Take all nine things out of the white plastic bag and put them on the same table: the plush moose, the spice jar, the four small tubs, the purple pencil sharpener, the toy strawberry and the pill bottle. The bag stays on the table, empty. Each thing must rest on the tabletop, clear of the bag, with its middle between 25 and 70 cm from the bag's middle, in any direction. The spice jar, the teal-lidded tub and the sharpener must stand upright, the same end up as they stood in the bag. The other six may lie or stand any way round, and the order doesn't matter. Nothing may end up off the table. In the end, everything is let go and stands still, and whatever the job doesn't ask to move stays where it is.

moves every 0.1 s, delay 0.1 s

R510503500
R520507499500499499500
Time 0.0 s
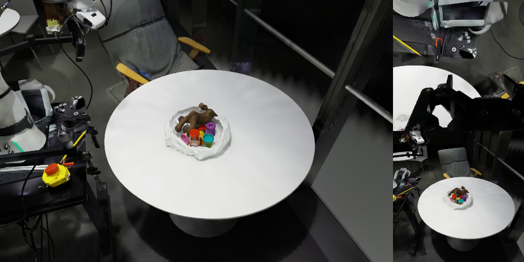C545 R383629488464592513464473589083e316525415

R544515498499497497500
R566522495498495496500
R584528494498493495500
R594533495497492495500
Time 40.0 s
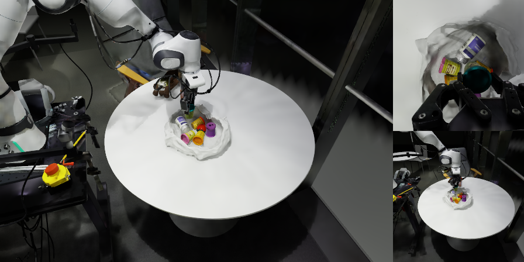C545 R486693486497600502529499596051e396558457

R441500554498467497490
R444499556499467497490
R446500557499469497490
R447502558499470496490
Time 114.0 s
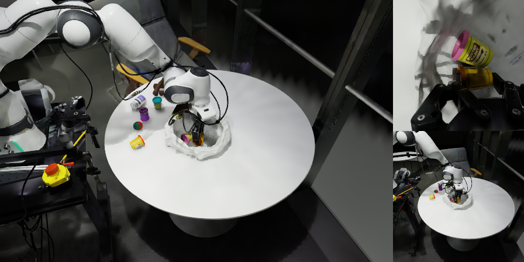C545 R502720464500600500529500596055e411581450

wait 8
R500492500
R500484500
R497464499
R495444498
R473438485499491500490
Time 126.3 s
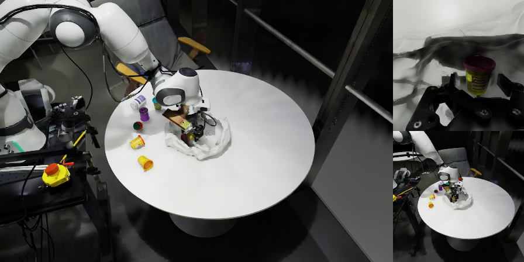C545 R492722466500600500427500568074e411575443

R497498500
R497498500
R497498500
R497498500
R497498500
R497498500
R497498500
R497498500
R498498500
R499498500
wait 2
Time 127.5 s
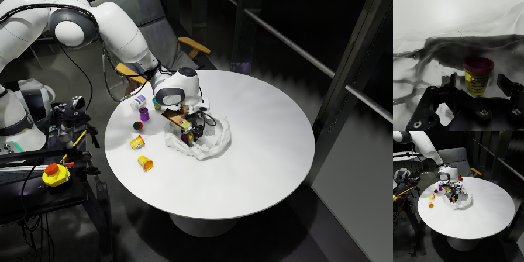C545 R491721466500600500427500568074e411575443

hold
hold
hold
R500501500499500500460
R500501500499500500460
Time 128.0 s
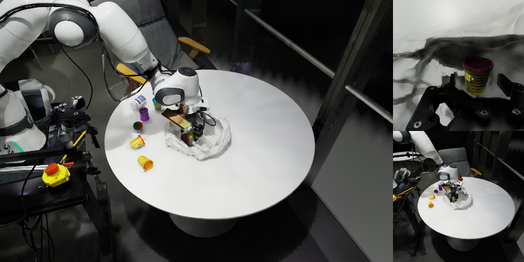C545 R491721466500600500427500568070e411575443

R500501500499500500460
R500501500499500500460
R500501500499500500460
R500501500499500500460
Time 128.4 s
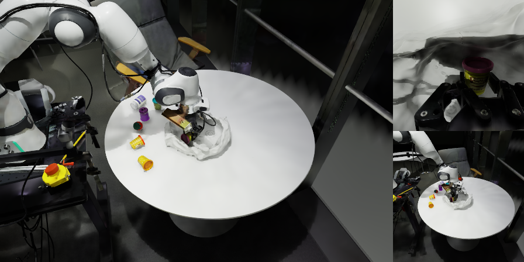C545 R491721466500600500427500568042e411575443

R500501500499500500460
R500501500499500500460
hold
hold
hold
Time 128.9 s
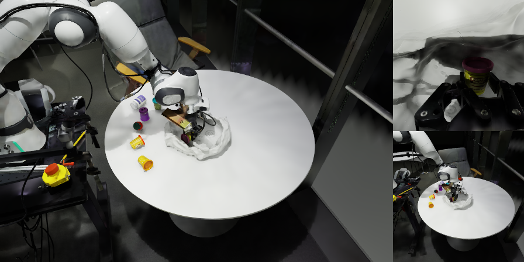C545 R491721466500600500427500568042e411575443

hold
hold
hold
hold
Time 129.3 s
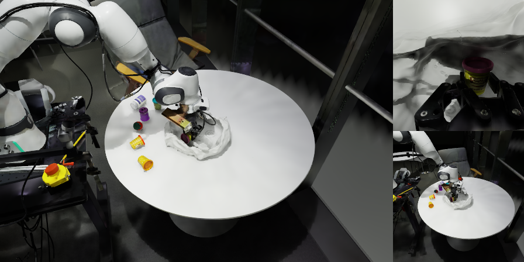C545 R491721467500600500427500568042e411574444

hold
R500492498
R500484498
R499464499
R497445500
R479430507500497500490
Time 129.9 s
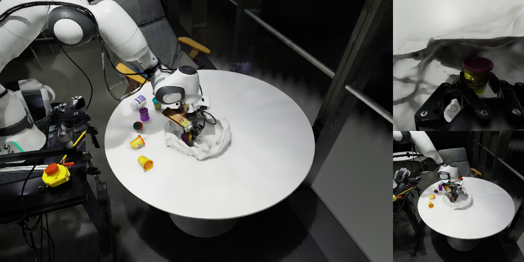C545 R492717466500600499427500569042e409570444

R461423512501494500490
R435437521501491501490
R417454528501488501490
R406471532500485501490
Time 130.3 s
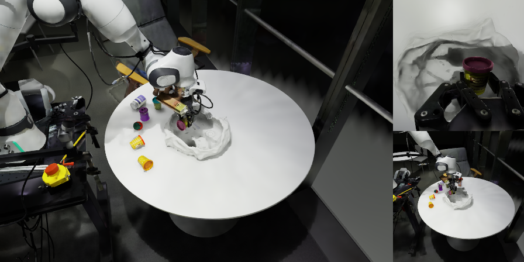C545 R481699471499600499423500564042e400556444

R404482533501484499490
R407486533502483498490
R410487532502483497490
R413486531502483497490
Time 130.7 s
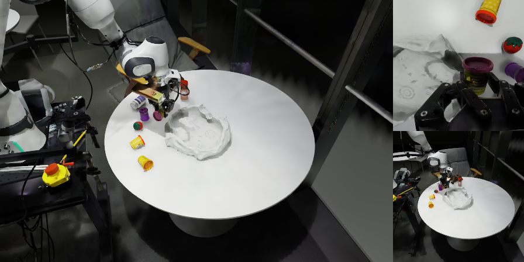C545 R453698482497600498413498550042e389545447

R415485532502483497490
R417493533503484497490
R420502533503485497490
R435523527503487497490
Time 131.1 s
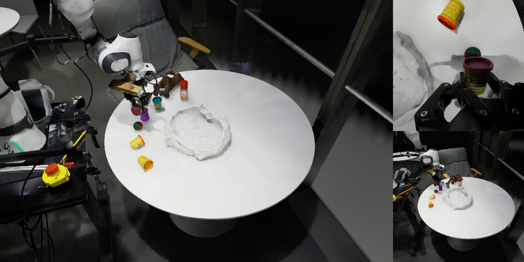C545 R427698491497600497406498535042e381540451

R450540522503488497490
R474549514503491497490
R492555509503494498490
R504548507503496498490
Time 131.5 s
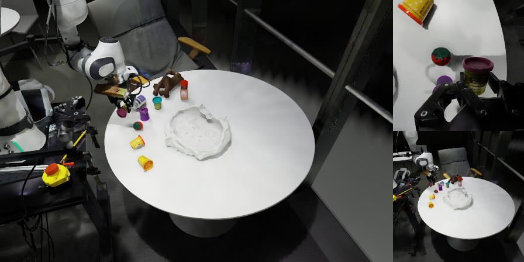C545 R412710495498600498403499525042e381544459

R510540508503498498490
R512529510503499498490
R511521512503499498490
R510512513503498498490
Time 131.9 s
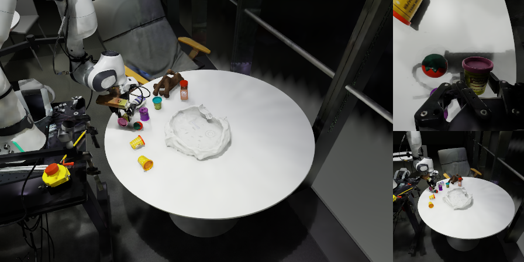C545 R412720493498600497403499525042e386552465

R509506513503498498490
R508502512503498498490
R507501511503499498490
R506500510503499498490
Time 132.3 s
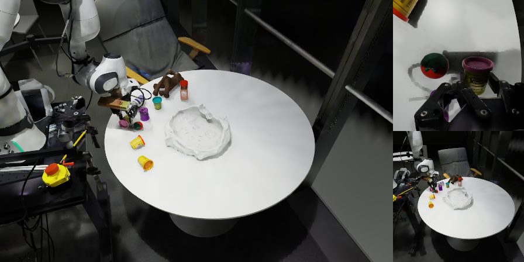C545 R413721494498600498403499524042e387555466

R506500510503499498490
R505501508502499498490
R503501506
R501501503
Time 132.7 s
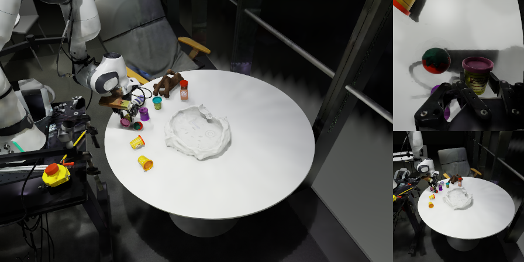C545 R414721496500600500403500523042e387555467

hold
hold
hold
hold
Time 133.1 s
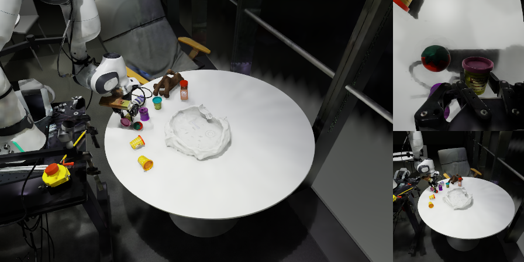C545 R415722497500600500403500523042e387555467

hold
hold
hold
R500500500500500500540
R500500500500500500540
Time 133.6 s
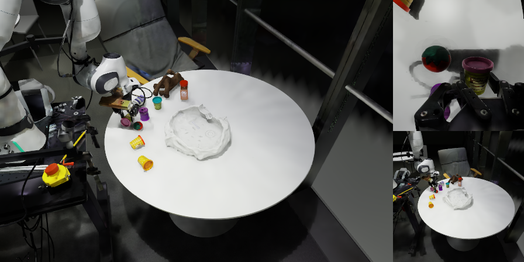C545 R415722497500600500403500523042e387555467

R500500500500500500540
R500500500500500500533
R500500500500500500523
R500500500500500500514
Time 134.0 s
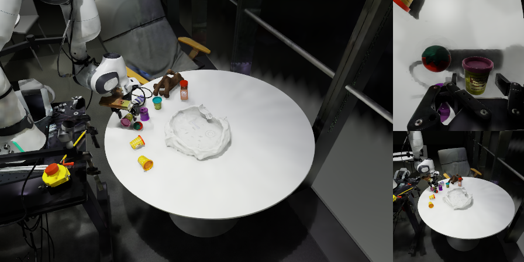C545 R415722497500600500403500523077e387555467

R500500500500500500505
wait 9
R499489499
R499479499
R497454497
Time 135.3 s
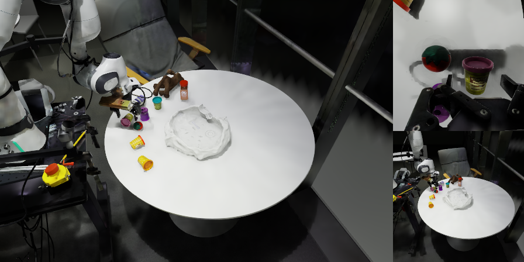C545 R415721497501600500403501523082e386553466

R493432493
R487421488
R483417483
R482431480
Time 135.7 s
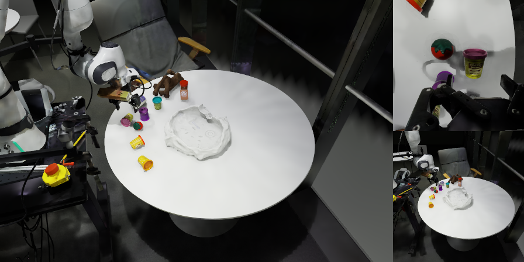C545 R415705498502600501403501523082e379544459

R482446479
R485467482
R488482486499499503500
R491491489499499503500
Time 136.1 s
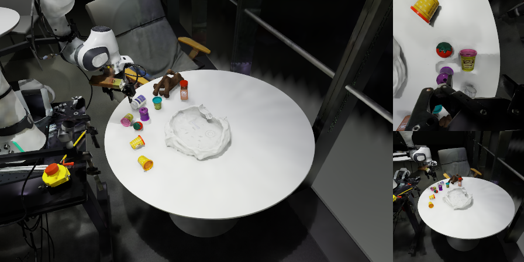C545 R413693495502600501403502524082e371534450

R493495491499499503500
R495496492499498502500
R495495493
R496495495
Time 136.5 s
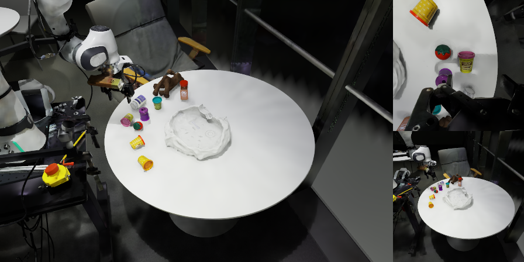C545 R412693494501600500403501524082e370533449

R497495496
R499496498
R499498499
hold
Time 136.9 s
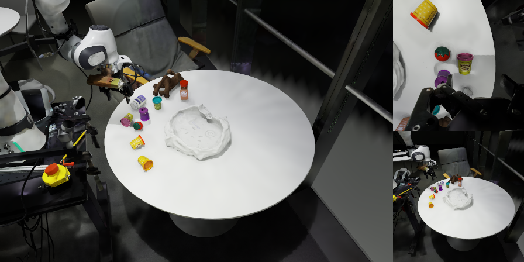C545 R411691493500600500403500523082e369532448

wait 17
R501501501
R502500502
R502500502
hold
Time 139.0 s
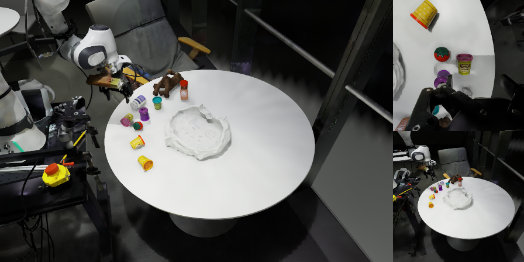C545 R411691493500600500403500523082e369532448

hold
hold
hold
hold
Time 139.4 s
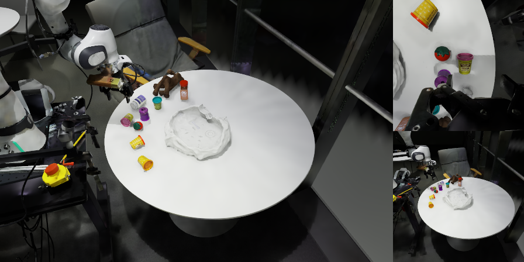C545 R411692493500600500403500523082e369532448

done
